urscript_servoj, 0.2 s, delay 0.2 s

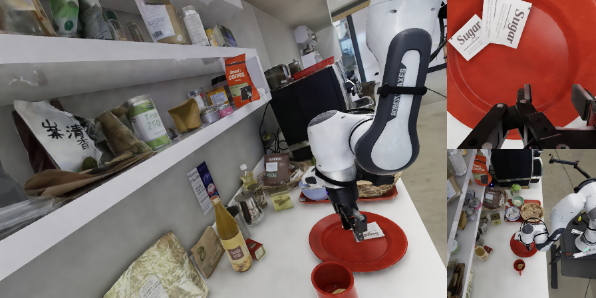R joints 11 19 -3 -139 -4 158 -21, 486 66 82, 2 -3 -100, -54 84 -3, 49. Camera 391 630 548, 57 -80 -21, -80 -48 -36
servoj([0.1943, 0.3294, -0.0569, -2.4343, -0.0684, 2.7655, -0.3643])
rq_move(113)

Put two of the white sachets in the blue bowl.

servoj([0.1290, 0.3372, -0.0906, -2.5166, -0.0255, 2.8863, -0.3517])
